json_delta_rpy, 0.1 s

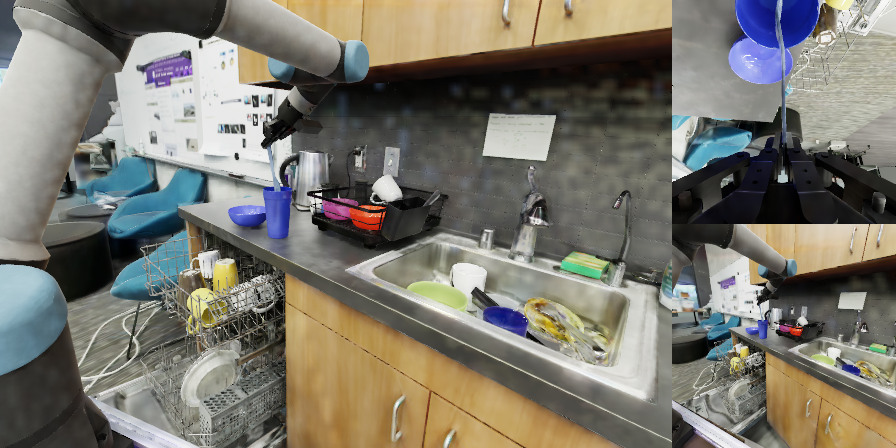R 718 134 976, 12 73 -68, -98 19 3, 3. Camera -139 -396 1021, 90 32 -28, 35 -94 4

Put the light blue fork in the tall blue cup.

{"arm": {"position": {"x": 0.3, "y": 0.0, "z": -5.8}, "grip": 0.00}}
